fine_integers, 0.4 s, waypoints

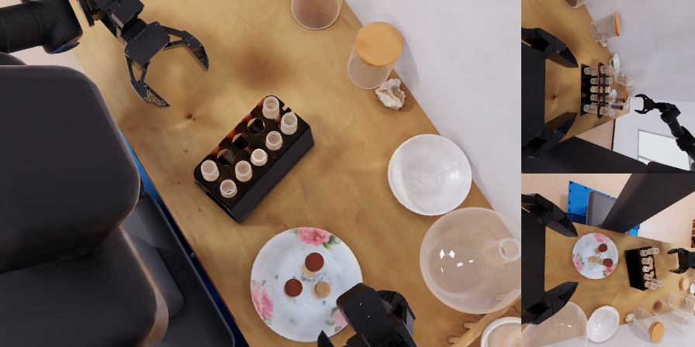R 285 -264 173, -3 46 -89, 100 7 0, 94. L 266 207 81, 26 -93 -28, -96 -27 0, 94. Camera 162 -205 1203, 11 19 -97, 86 -51 0
28492,-26439,17252,-18730,-20168,-4613,9440,26558,20673,8068,16372,-12457,12301,9413

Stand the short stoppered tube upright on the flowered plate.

done
